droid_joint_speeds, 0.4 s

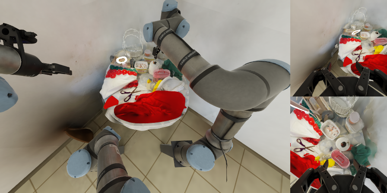R joints -67 -118 -65 -84 89 -19, 705 -153 266, 7 1 -100, 67 -74 4, 88. L joints -45 -54 -109 -85 69 42, 380 365 430, 50 -1 -86, -1 -100 0, 87. Camera 78 -5 762, 46 -4 -89, -3 -100 3

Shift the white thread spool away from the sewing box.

[0.01, -0.20, 0.14, -0.02, 0.02, -0.11, 0.00, 0.00, 0.00, 0.00, 0.00, 0.00, 0.00, 0.00]
